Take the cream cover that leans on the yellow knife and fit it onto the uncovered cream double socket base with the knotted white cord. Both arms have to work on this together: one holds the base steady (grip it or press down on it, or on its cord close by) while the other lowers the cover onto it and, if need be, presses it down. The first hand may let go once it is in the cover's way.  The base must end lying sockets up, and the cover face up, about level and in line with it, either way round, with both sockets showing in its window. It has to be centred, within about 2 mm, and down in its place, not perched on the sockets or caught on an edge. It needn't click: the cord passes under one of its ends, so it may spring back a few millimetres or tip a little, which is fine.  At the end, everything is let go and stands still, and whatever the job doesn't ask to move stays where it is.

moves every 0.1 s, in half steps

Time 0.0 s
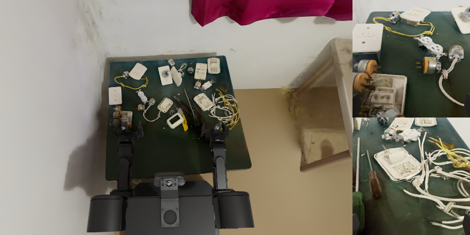C568 R554793357497539592600499504099e569787237 L442786356499532595600499502099e434788235

R484502493500498500460 L524500504491510505484
R466500487500496500460 L545502507481522509484
R454502481498494499460 L561490516482528512491
R444498479499494502460 L553480519485526513500
R447494481501494503460 L554488516484528512500
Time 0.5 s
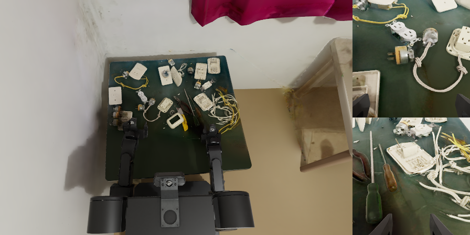C568 R547794354494540591600498507026e566787235 L455788357513549586598504483082e431787244

R450496480501494503473 L557494515482528512500
R450496480502494501492 L552498517482526512500
R449496482501494503500 L553502515480528511500
R447494481501494503500 L551512514477528512500
R452494481502494501500 L548516515477526512500
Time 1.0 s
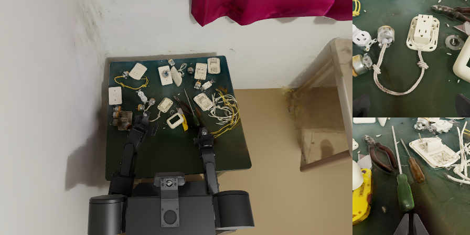C568 R538795350490541590599498512005e562788232 L469787359526564572591507460082e429786256

R450494480501494503500e495500491 L550516516477526512500
R450496480499494502500e498500495 L551518514477526512500
R447494481500492500500 L553518515478526510500
R456496480502494501500 L555522514477526512500
R454496481501496503500 L560522514475526511500
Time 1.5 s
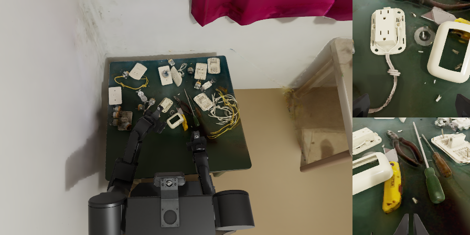C568 R526796345485543589598499518005e560788230 L483791362534580549577506437082e430781274

R450494480499494502500 L565518512474526508500
R464492488e505500504 L536514512485514504500
R472492490e513500506 L531514509487514505500e495476546
R472494490503494499500 L530520502483516508500e489472548
R474494490503494499500 L528516510486516511500
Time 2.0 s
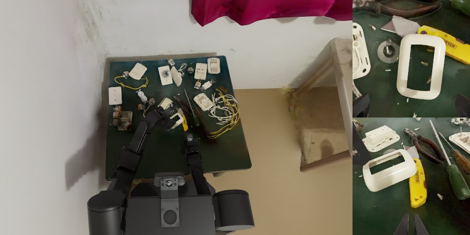C568 R517796341481543588598501521005e559788229 L495792363537587532565500424082e433776287

R487496494 L506512511490506507500
R487496494 L507516503491506505500
R485496493 L516514498489510504500e486476531
R484496493e512500508 L520508505490510502500e486470540
R482498492499498502500e514500508 L506506511496508509500
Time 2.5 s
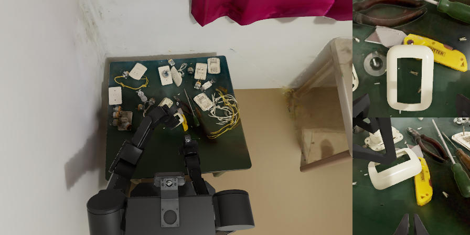C568 R514796340481543588598500521005e559788229 L501793364537590524559497419082e433771295

R480496495501494498500 L492514507492504507500
R492498499 L497518503490504507500
R490498498502498501500 L505512504491504505500e485470533
R492496499 L504506506495502502500e477468531
R495496502e513500510 L488506508501502507500
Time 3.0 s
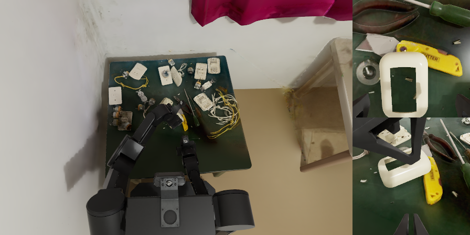C568 R512796339480543588597500522005e559788230 L504794364535592518555495417082e432766300

R497496501e511500509 L476512505
L482512501
R502498505 L487512501
R502496505 L487510501
R503498503 L488510501
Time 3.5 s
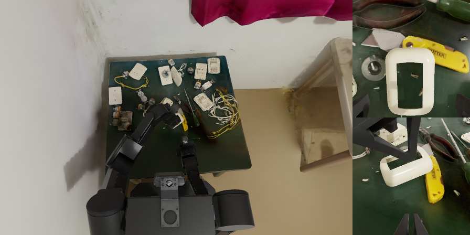C568 R512796338479543588597500523005e560788230 L502795365534592518556496417082e431766300

R503498503 L494506499
hold
hold
hold
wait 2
L504520502498500499500
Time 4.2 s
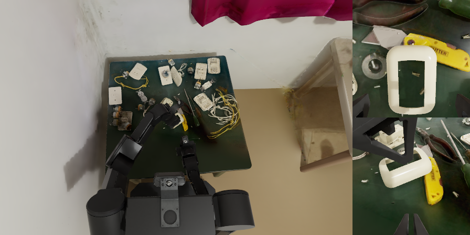C568 R512796339479543588597500523005e561788230 L501795365534592518556495418082e431766300

L509536504
L508544501495498502500
L506526501e499490513
L513520501e498486514
L514514504
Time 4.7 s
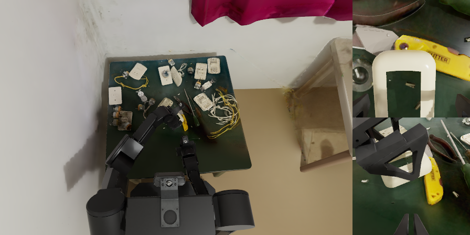C568 R512796339479543588597500523005e561788230 L504803364535592516556492418082e431765301

L501512513
L501512512
L505510509
L507508510
L508508510e502488514
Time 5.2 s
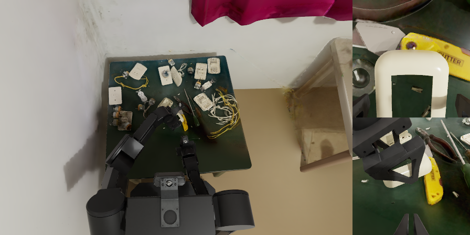C568 R512796339479543588597500523005e561788230 L503807365534593516558492419082e431764302

L509504509e502486516
L507496508
L503492508
L501494507
L502494505
L502494505
L502494505
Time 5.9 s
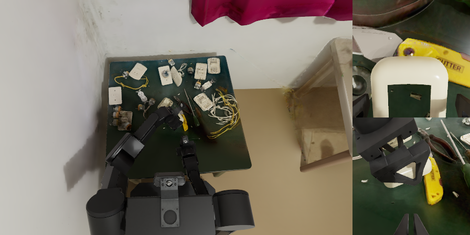C568 R512796339479543588597500523005e561788230 L505808366534593516557494418082e431763303

L503494503
L502498501
hold
hold
L503500499500500500467
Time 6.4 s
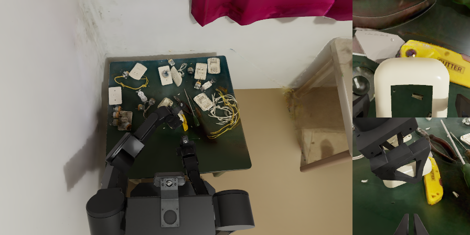C568 R512796339479543588597500523005e561788231 L505807366534593517557494418076e431763304

L503500499500502500467
L503500499500502500479
L500500500500500500484
L500500500500500500484
L500500500500500500484
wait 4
R479500523 L497476507
R460502546498500499500 L493454515
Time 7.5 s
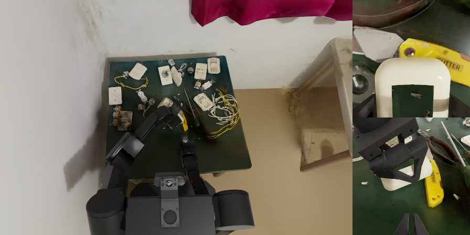C568 R511796341479542588597500523005e560788233 L504807366533593515557493418066e431762304

R444504561 L494432524503498499490
R453506540e473506556 L496440523505496498490
R456514535494498499500e481502557 L487460534504490502490
R452516544495496498500 L478480540499484506490e496468529
R450512558 L472482553499480508490e500460535
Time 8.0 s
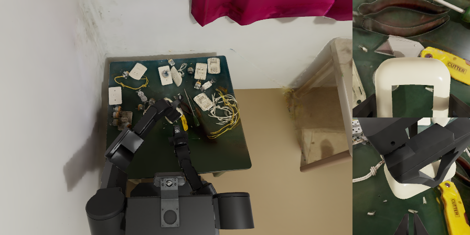C568 R501796353479543588597499524005e554789248 L502797373530594517563493423066e431757309

R454510539 L476488540500488511490
R449512536e478494558 L473502536496486509490
R450514543495500498500e481490571 L475510537495482511490
R437508557497494497500 L473502551495478511490
R461508542 L489492539499488506490e513464530
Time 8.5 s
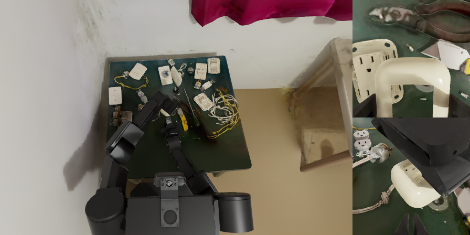C568 R490796365478543588597498525005e548787264 L495797383520596517574496433066e433750315

R456516535493500501500 L488496536499488508490e513462530
R452514544494500499500e472480566 L476502540497486512490
R441508557e469472583 L467506549494480513490
R450500543 L486500535497486507490
R463524523 L496502523500494504490
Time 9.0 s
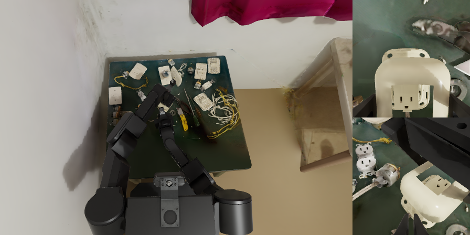C568 R482796376479543588597498524005e543783278 L490797392512598516582499442066e437742321

R464538512493500501500 L495508515
R474532510494500499500e491486531 L493508510
R481520507e504488530 L498506505
R488520501 L504508500e502490505
R504534495 L505508498e502490505
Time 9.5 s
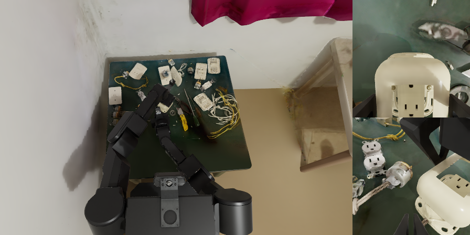C568 R477801378478544587597500525005e541781283 L490800393512598516582499443066e438741321

R506536496 L498508499
R502530496e510496511 L494508504
R502534495e511494514 L495510502
R503524499 L496508500
R504516502 L496510498
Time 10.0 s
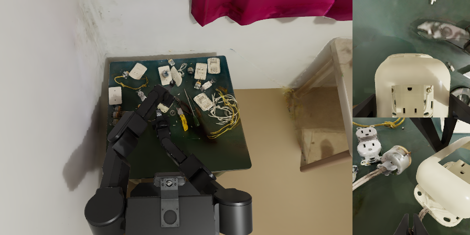C568 R478806378478545587597500525005e543780284 L490801393512598516582499443066e438740322

R501518498 L495514498
R502522496 L493518497
R502524495e510496511 L494518495
R502518495e510496511 L495514496
R502512496 L496512494
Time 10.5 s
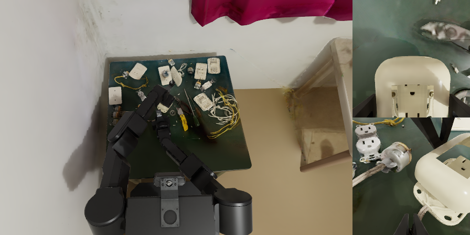C568 R478807377478544587597500525005e544780286 L489802393512598517582500443066e438740322

R502512496 L498510495
R503512497 L498510495
R502512496 L498510495
R502512496 L498510495
R502510496 L501508494
R501508498 L501510494
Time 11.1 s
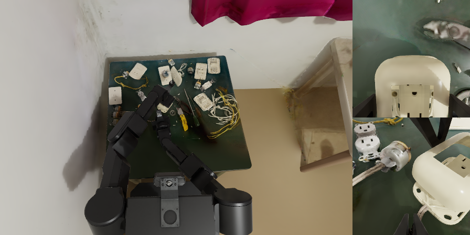C568 R478808377478545587597500525005e544780286 L488802393511598517582501443066e438741322

R501508498 L501508494
R500506500 L502504496
R500504500
R501506498
R501504498
R501504498
R501504498
R501504498
R499504497
R499504497
R501504498
L501504498
R500502500 L499510497498498499490
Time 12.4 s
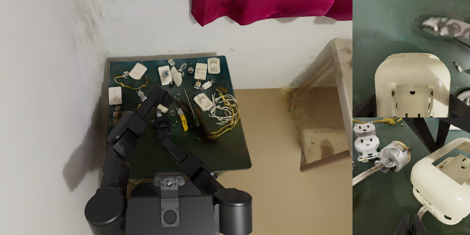C568 R478808378478545587597500525005e544779286 L488804393511598517582501443066e438741321

L500514496
L502514496499498497490
Re509494515 L502512496
Re510492516 L501510498
L500506500
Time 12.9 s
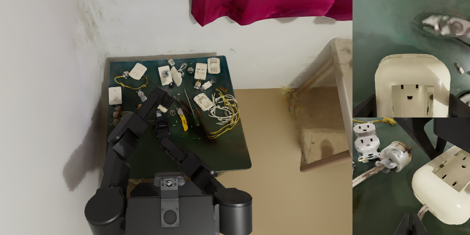C568 R477808378479545587597500524005e544779288 L488806392512598517582500443066e439742321

L500504500
R504500500
R504500500 L503504499
R504500500e513492515 L501504498
Re514492517 L501504498
L499506497
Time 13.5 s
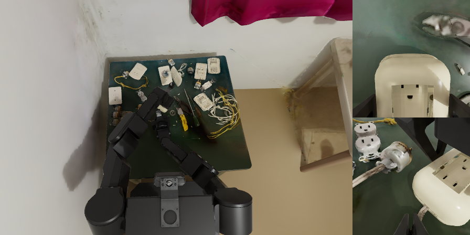C568 R477808378478545587597499525005e546778290 L489806392512598517583500444066e439742321

L497506497
L500508496
L498512495500502500490
L496514494
Re511492514 L494516493
Re510492516 L494520495497500503490
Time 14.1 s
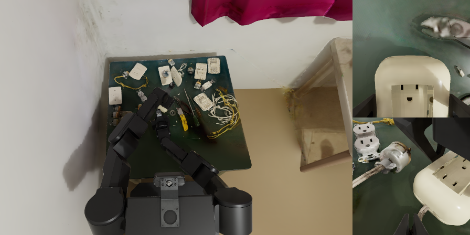C568 R477808378478545587597500524005e546777291 L489807393513598518582500443066e439742321

L495522496494500504490
L497516497493500506490
L499510497493500506490
L499508497496500505490e511484509
L499508497e506488507
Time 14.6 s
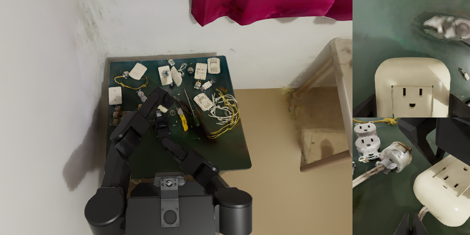C568 R477808378478545587597499525005e547777292 L489808393510598515582500443066e442740322

L497506497
L497506497
L497506497
L499504497
L497504497
L497504497
L499504497
L497504497
L499502497
L499504497
L499502497
hold
L499502497
R501494498 L504494502498500499515
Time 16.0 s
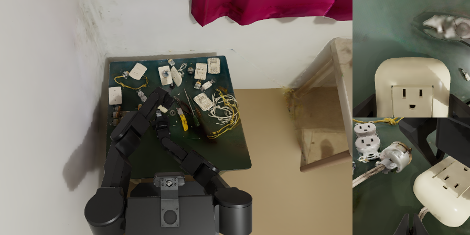C568 R477808378478545587597499525005e547776292 L489809393510598515582500443067e442739323

R499490502 L506484507500500500515
R498484504 L508474510500500500513
R498478505 L515456520
R497470507 L521440527506502496500
R494462508 L521422536509502495500
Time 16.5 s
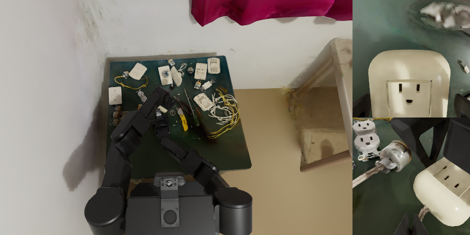C568 R477808378479547585597499525005e547776292 L488809391507599510582500443080e443739323

R494446508e512486523 L524400539511502494500
R492432507506500505500e515484526 L527388536511502494500
R496408480508498506500 L523380532510502492500
R497388453509496509500 L515378531510502493500
R482400461513492510500 L504408530511502494500
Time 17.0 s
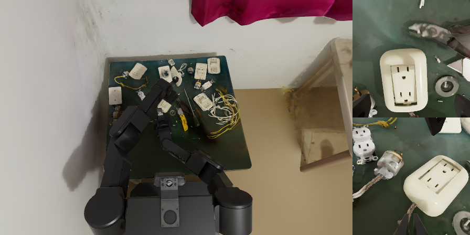C568 R481800374483551584597497522005e552775294 L492793393507599509581499442080e442734325

R477438479510494511500 L498440528511500494500
R481462494507498508500 L498464519509498495500
R484466497507498508500 L497468516509498495500
R481466498507498508500 L499468517509500495500
R481466498506498507500 L496470518507500494500e489482506
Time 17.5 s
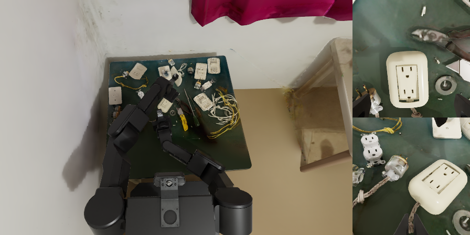C568 R481796372480548585597498523005e554775294 L493788394510599512581499442080e440732326

R486472498505498504500 L496478514e491484505
R489478500505498504500 L494480513505500502500
R491488500 L499488506
R493492501 L504496502
R496494500
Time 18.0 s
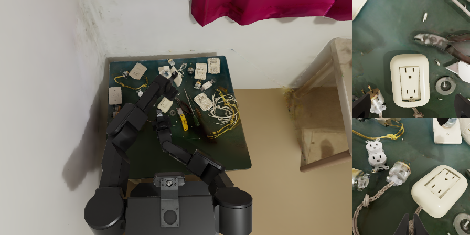C568 R480794372479546586597499524005e553775294 L492785396510599513582499442080e439731326

R496498500
R496498500
hold
hold
hold
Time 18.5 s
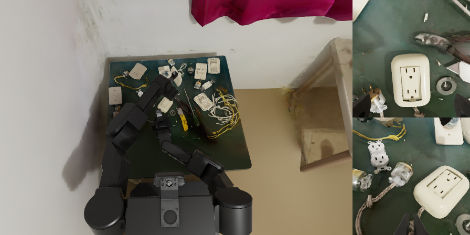C568 R479793371479546586597500524005e553775294 L492785396510599514581500442080e440730326

hold
hold
hold
hold
hold
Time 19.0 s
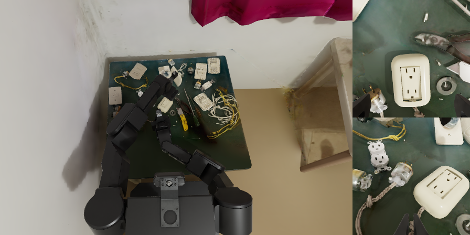C568 R479793371479546586597500524005e553775294 L492785396510599514581500442080e440730326

hold
hold
hold
hold
hold
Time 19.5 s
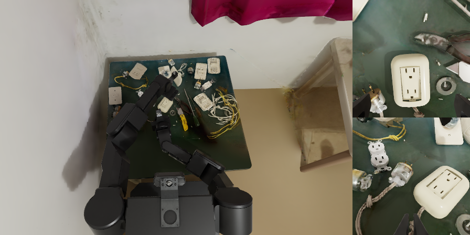C568 R479793371479546586597500524005e553775294 L492785396510599514581500442080e440730326

done
